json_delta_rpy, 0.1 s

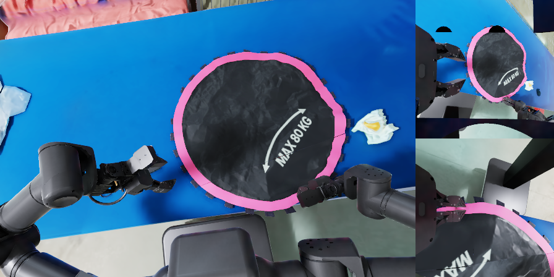R 192 -372 25, -7 20 -98, 98 22 -2, 9. L 314 111 258, 18 -45 -88, -94 -35 -1, 59. Camera 151 -26 1076, 30 -1 -95, -13 -99 -3

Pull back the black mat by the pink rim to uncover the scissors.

{"right": {"position": {"x": 1.6, "y": 0.3, "z": 16.3}, "rotation": {"roll": 0.2, "pitch": -0.2, "yaw": -0.1}, "grip": 0.00}, "left": {"grip": 0.56}}
